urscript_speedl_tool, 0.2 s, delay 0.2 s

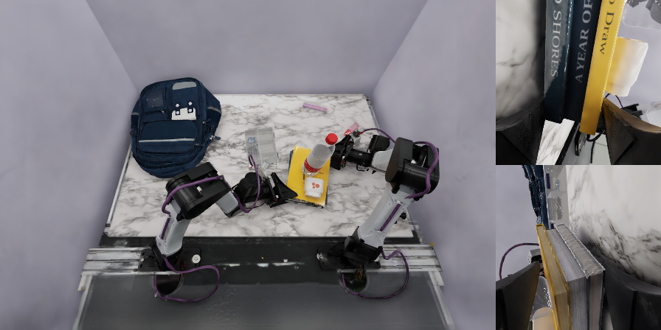R 316 806 506, -82 24 52, 27 96 0, 70. L 160 816 329, 90 30 31, 31 -95 1, 59. Camera 853, 0 87 49, 100 0 0

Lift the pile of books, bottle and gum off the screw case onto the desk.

speedl(in_tool([0.082, 0.028, -0.031, -0.34, -0.05, -0.02]), a=5) # right
rq_move(53) # right
speedl(in_tool([0.005, -0.001, 0.003, 0.01, -0.04, -0.15]), a=5) # left
rq_move(196) # left
